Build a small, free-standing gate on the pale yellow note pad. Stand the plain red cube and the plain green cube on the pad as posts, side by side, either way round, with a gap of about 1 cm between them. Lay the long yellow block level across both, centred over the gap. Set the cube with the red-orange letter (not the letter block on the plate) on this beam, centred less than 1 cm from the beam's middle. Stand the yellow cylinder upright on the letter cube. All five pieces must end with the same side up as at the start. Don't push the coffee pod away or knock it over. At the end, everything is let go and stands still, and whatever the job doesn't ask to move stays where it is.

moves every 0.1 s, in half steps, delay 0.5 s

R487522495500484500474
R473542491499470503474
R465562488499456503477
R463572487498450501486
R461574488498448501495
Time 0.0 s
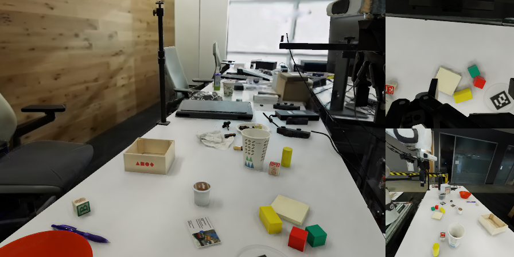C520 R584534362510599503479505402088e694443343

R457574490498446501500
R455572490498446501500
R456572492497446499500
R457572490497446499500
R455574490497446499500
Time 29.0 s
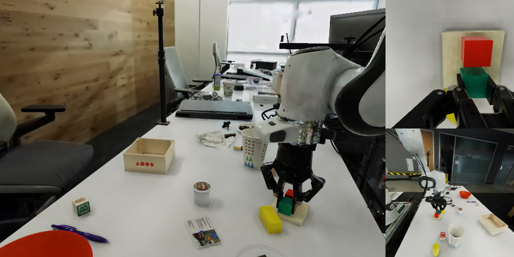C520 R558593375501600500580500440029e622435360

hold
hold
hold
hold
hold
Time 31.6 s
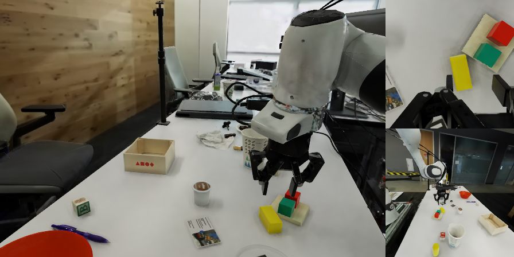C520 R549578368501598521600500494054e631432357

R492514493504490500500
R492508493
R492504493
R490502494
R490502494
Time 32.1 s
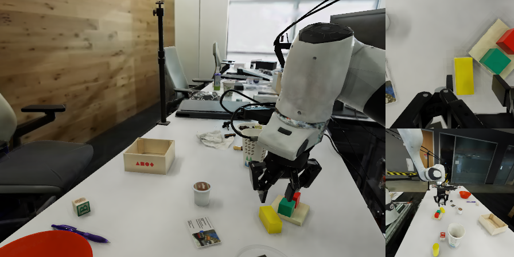C520 R548582369498596526600500509054e627433357

R490502494
R492502497
R496502500
R497502504
R500502504
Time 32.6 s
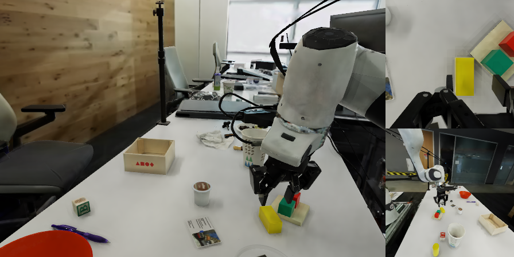C520 R548583368497596527599499513054e626433357

hold
hold
hold
hold
R499516498
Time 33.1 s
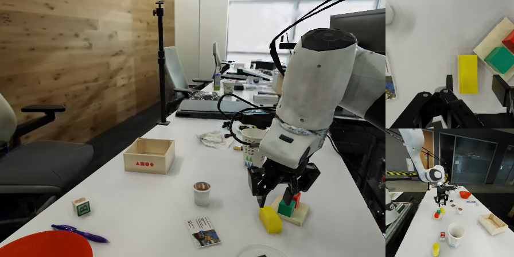C520 R547583367497596527599500512054e625434357

R499528498
R499538498
R499542498
R497538499
R497528499
R495522498
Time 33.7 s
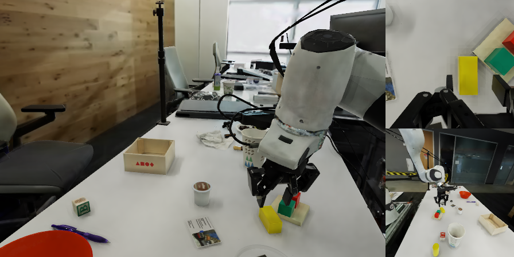C520 R547584368497596528599500512054e624434357

R495518498
R495520498
R497520499
R497518499
R497512499
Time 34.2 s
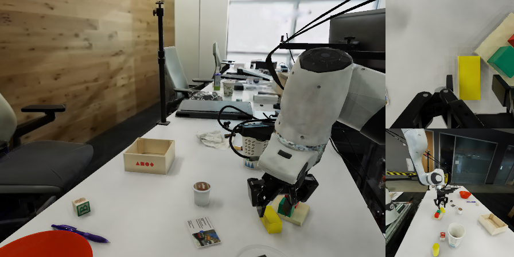C520 R547590368497596528599499512054e618436357

R496506497
R496502497
hold
hold
hold
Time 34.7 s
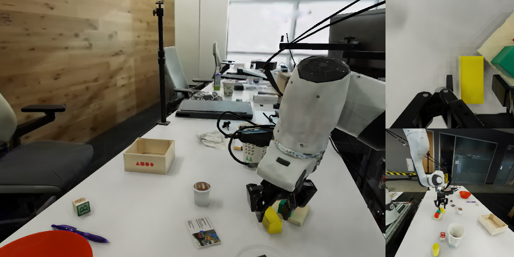C520 R547593368497596528599499512054e615438357

hold
R502502499500498500460
R503500501500498500460
R503500501500498500460
R503500501500500500460
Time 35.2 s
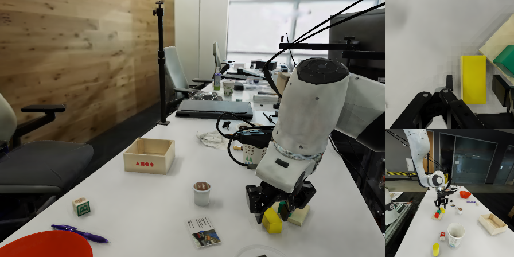C520 R547594367497596528599499512054e614438357

R502500499500500500468
R502500499500500500473
R502500499500500500473
R502500499500500500473
hold
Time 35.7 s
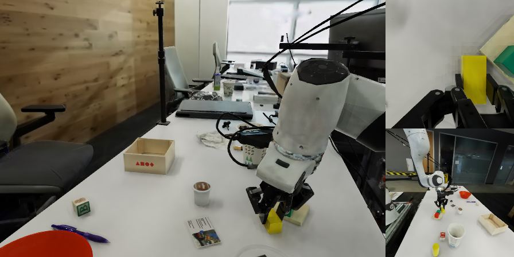C520 R546594368497596528599500513030e614438357

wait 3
R502466499
R502430499
R504396500500514500490
R509372500502528499490
R524364508501538497490
R536368516499542498490
R552408524499544498490
R562448532498546496490
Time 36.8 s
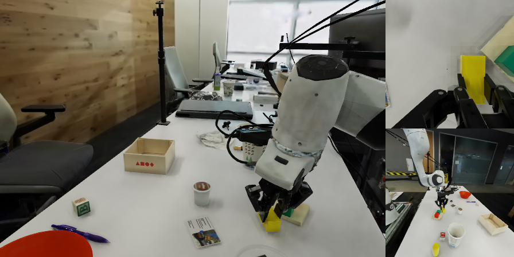C520 R545591367497596527599500511027e617437357

R570486535498548496490
R567508537496548497490
R553510528496536497490
R544510521496532497490
R534508515497528499490
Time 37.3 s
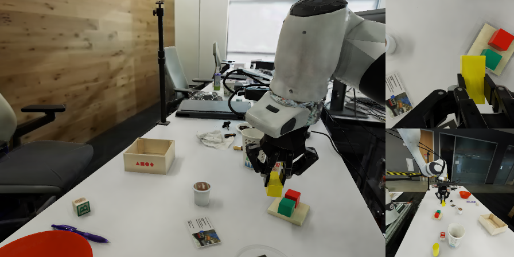C520 R547572370503596529599502486027e633431357

R528508513497526499490
R526510512497524499490
R520508508496520497490
R516510506496522497490
R510514502496524497490
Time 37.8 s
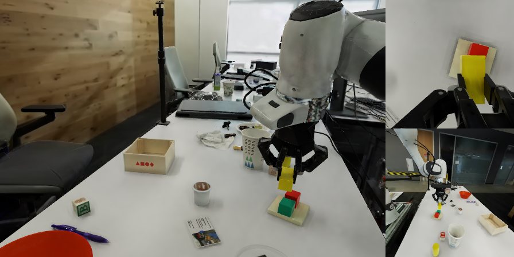C520 R556573377510596527593501463027e637431358

R507518501496528497490
R505516502496526497490
R501512502497520499490
R496504502497512499490
R494500501497508499490
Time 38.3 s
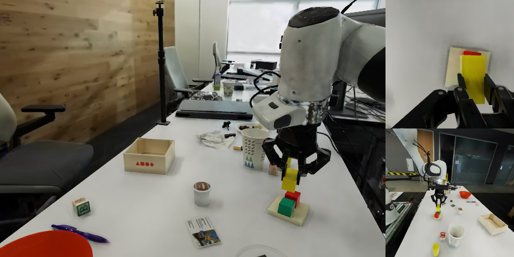C520 R560575378513596526588501452027e637431358

R494498501496504500490
R494498501
R494498501
hold
hold
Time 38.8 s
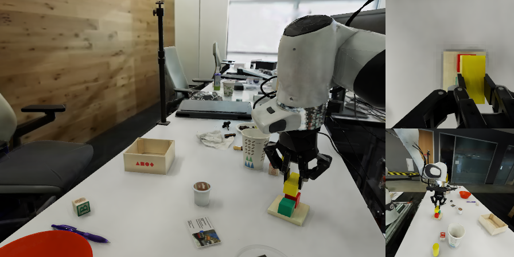C520 R562578379516596524581501441027e634431358

hold
hold
hold
hold
hold
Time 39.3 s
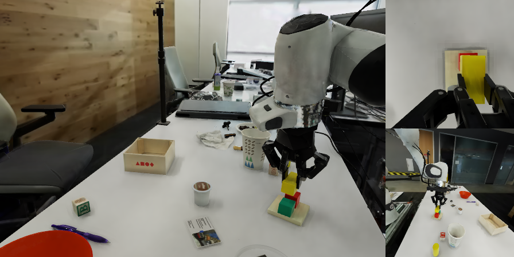C520 R561578379516596522579501439027e634431359

R503506501
R503512501
R503518501
R500522500
R498524501
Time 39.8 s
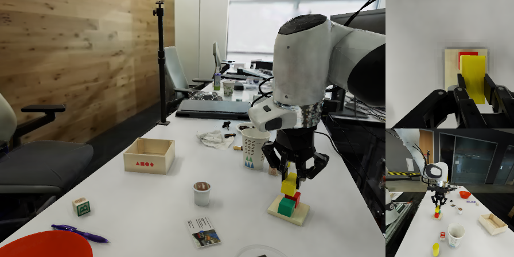C520 R560578379516596522580500440027e633431359

R496524502
R496520502
R495514503
R495508503
R495504503
R495502503
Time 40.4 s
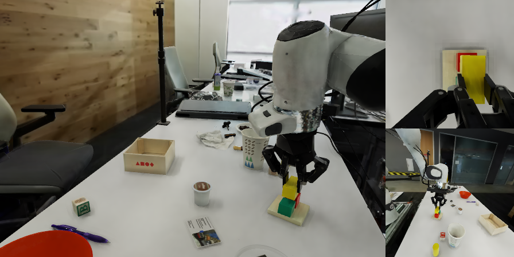C520 R561581378518596521580499440027e631432359

R495500503
R497500504
hold
hold
hold
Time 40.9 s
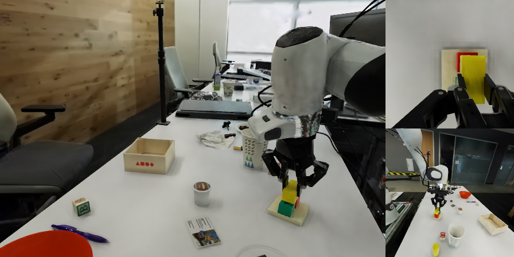C520 R561583378518596521580498440027e629433359

hold
hold
R503500501500500500540
R503500501500500500540
R502500499500500500540
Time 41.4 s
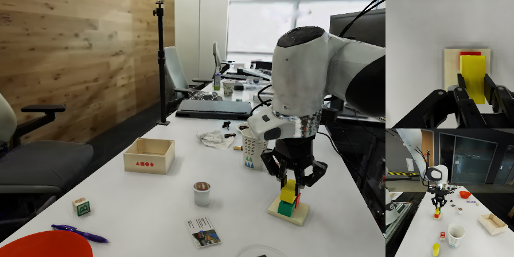C520 R561583379517596522580500440027e629433359

R502500499500500500540
R502500499500500500538
R502500499500500500529
R502500499500500500521
R500500500500500500512
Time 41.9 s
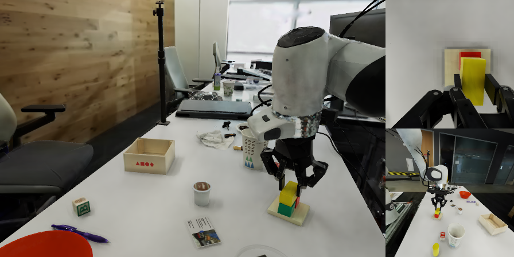C520 R561583379517596522580500440040e629433359

hold
hold
hold
hold
hold
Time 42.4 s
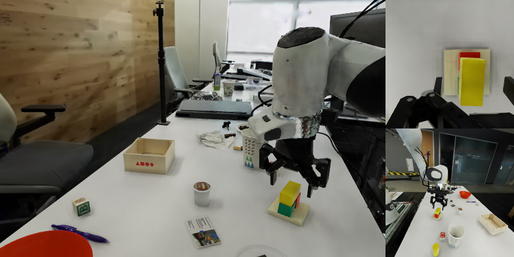C520 R561583379517596522580500440080e629432359

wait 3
R500464500
R500428500
R500380500498508501500
R503342496495512503500
R505320496489524505460
R511314495485532510460
R516350515484538512462
R522388536482542513472
R524436559482546513481
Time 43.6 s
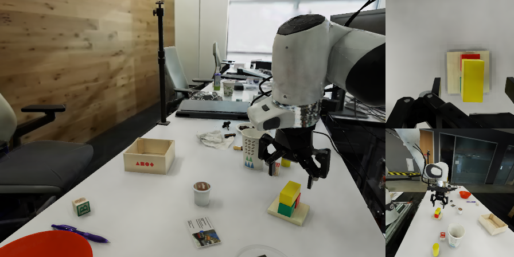C520 R560575380517596523578501438082e635431359

R526466572482548513490
R524488577482548513500
R520500577483548515500
R512510576486548518500
R510518575487548520500
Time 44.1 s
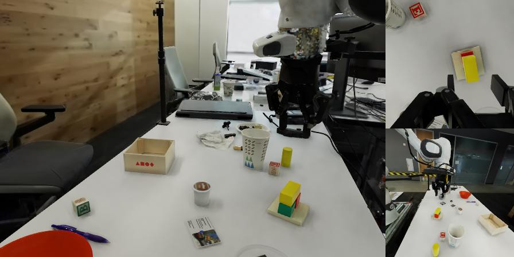C520 R560549383513598515565503424051e657430357

R511530573490548520500
R508538572490548520500
R509548569492548520500
R506556568492548520500
R504570558494548520500
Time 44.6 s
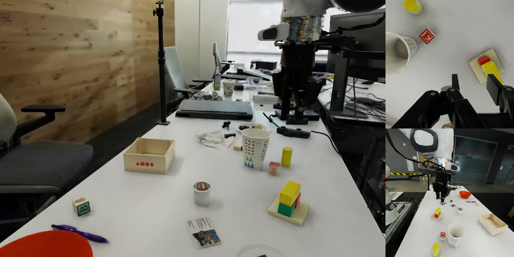C520 R564545401506600505538502408041e662430358

R502580550496548520500
R502590537498548519500
R502598528500550518500
R502598517499548516500
R501594511501544515500
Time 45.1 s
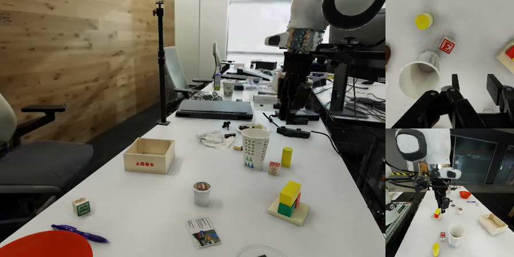C520 R567552418492600502505502400041e659430360

R498576505501534511500
R497564504503522505500
R498552505502512504500
R499544507503508501500
R499538507
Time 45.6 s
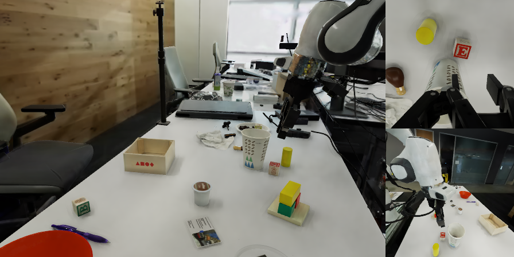C520 R568568424479598506473501404041e649430365

R496530511502502499500
R493526512
R490524511503500501500
R488522508
R490524507503500501500
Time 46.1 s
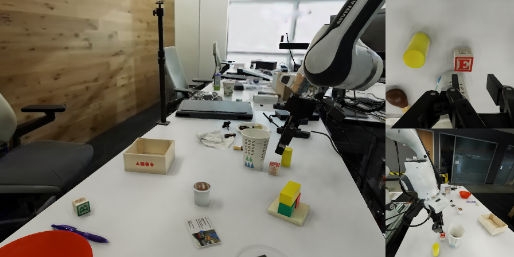C520 R568579423476597510459499409041e636432367

R491520509
R492514511
R492508511
R494504510
R493502508
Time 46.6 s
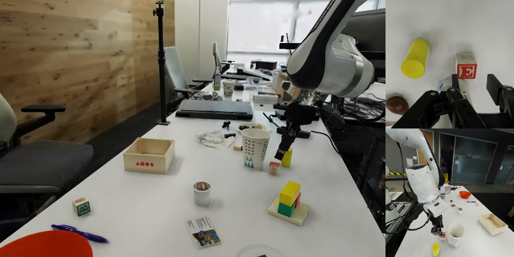C520 R568583424476596511456500410041e628434367

R495502507
R494502505
R497502504
hold
hold
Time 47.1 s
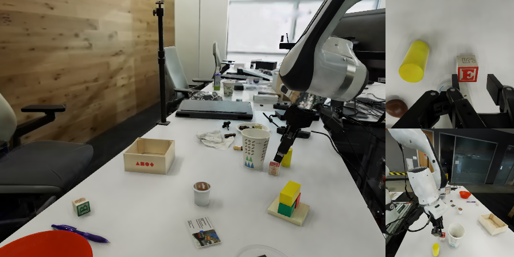C520 R568585424476596512456500410041e625435367

hold
hold
hold
R499516498
R500530500
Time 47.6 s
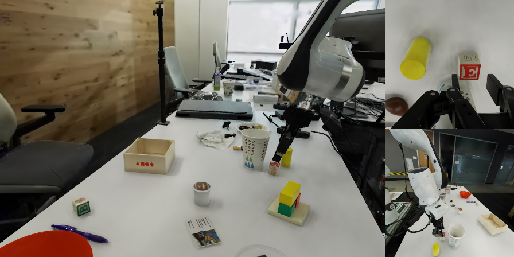C520 R567585425476596512457501410041e624435368

R499540503
R499542507
R497538508
R495530507
R494524505
R495520504
R497520504
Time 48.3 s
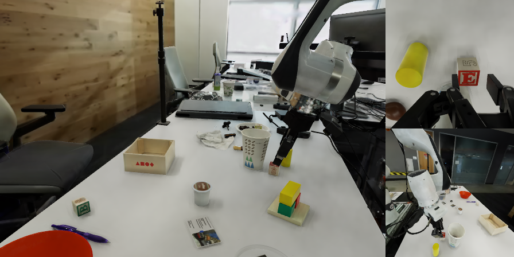C520 R568588424475596512456500410041e620436368

R497520504
R497518504
R497512504
R497506504
R499502503
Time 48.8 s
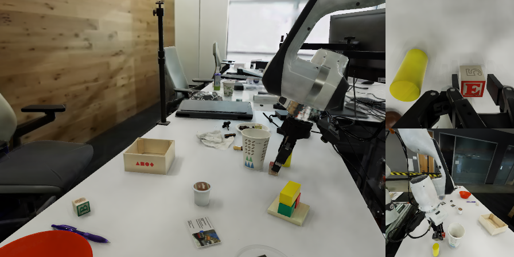C520 R568593425476596512457501410041e614440370

hold
hold
hold
R500500500500502500460
R500500500500502500460
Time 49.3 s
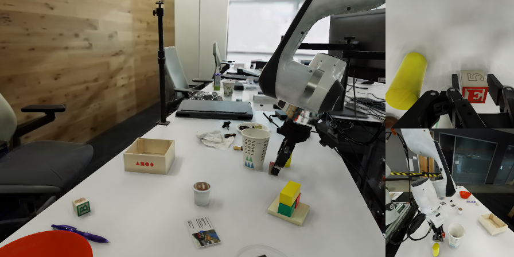C520 R567596425476596512457501410041e611441371

R500500500500502500462
R500500500500500500471
R500500500500500500471
R500500500500500500471
hold
hold
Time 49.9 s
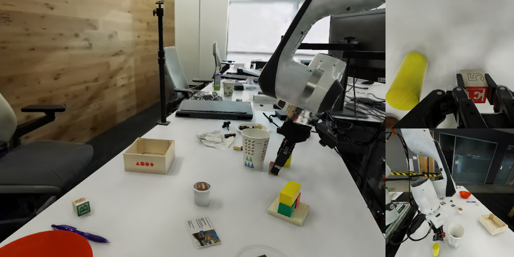C520 R567596425476596512456500410029e611441371

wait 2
R499464498
R500428496
R498392463500504500490
R501364424499506503490
R504384416500506504490e694434460
R505392391498510505490e691442450
R508398378499514507490e683452434
R507406368501516506490e668462416
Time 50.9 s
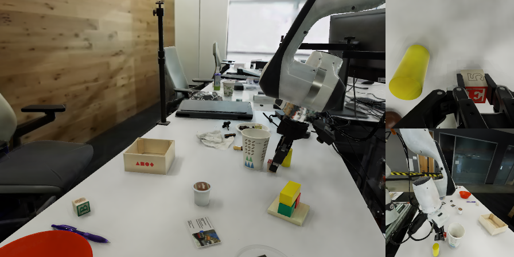C520 R566593427477597512458501409029e614440371

R507414359500518504490e652472402
R512430359502518504490e631482394
R515446370503518501490
R519466387503518501490
R517480401502516499490
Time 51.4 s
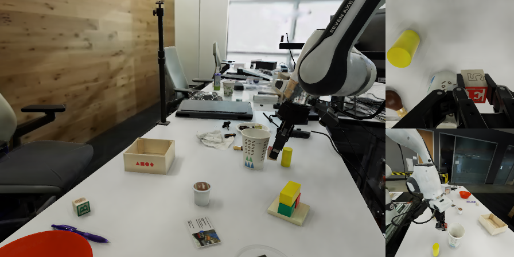C520 R563580420478597512456501410029e632433366

R517488430504512498490
R516494441503510496490
R513496449503510496490
R512498452504510498490
R512498456504508498490
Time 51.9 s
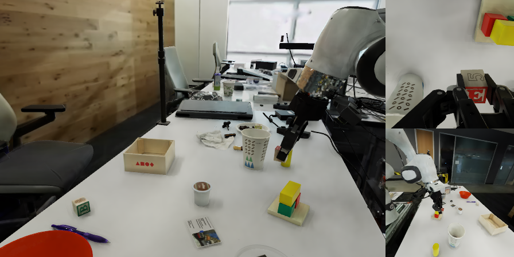C520 R561570396476596513447499415029e648430353

R515498471504506498490
R515500480504506498490
R514504482504506498490
R514506482504504498490
R513508480
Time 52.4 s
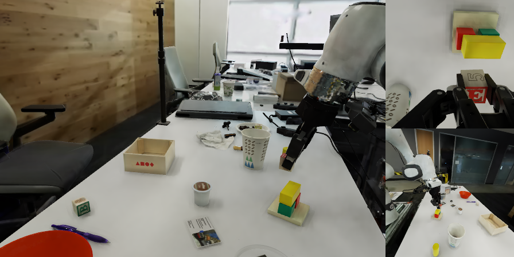C520 R560570385477596514443499418029e651430347

R511510481504504498490
R509512482
R508510485
R506508490
R506506495
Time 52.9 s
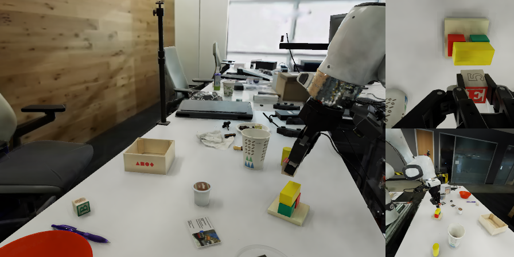C520 R560571381478596515442499419029e652430345

R506506495
R506506495
R506504495
R505504496
R504502498
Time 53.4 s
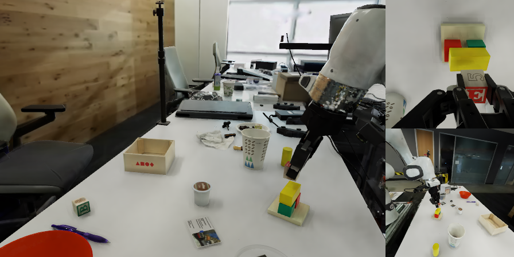C520 R561572379479596516441500419029e651430344

hold
hold
hold
R500506500
R500512500
